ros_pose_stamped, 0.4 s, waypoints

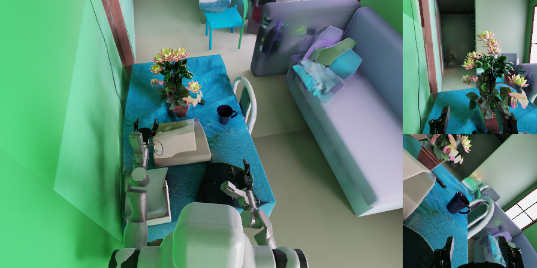R 446 -166 197, 99 12 -6, 13 -68 72, 70. L 584 258 360, 99 -3 15, -3 -100 0, 70. Camera -91 20 1227, 57 -1 -82, 0 -100 1
right_pose: {position: {x: 0.4458, y: -0.1656, z: 0.1968}, orientation: {x: 0.651, y: 0.325, z: 0.647, w: 0.228}}
right_gripper: {position: 0.0702}
left_pose: {position: {x: 0.5844, y: 0.2581, z: 0.3600}, orientation: {x: 0.652, y: -0.012, z: 0.758, w: 0.012}}
left_gripper: {position: 0.0702}

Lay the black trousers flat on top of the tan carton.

right_pose: {position: {x: 0.3951, y: -0.1471, z: 0.1764}, orientation: {x: 0.610, y: 0.391, z: 0.622, w: 0.295}}
left_pose: {position: {x: 0.5803, y: 0.2648, z: 0.3837}, orientation: {x: 0.616, y: -0.004, z: 0.787, w: 0.000}}
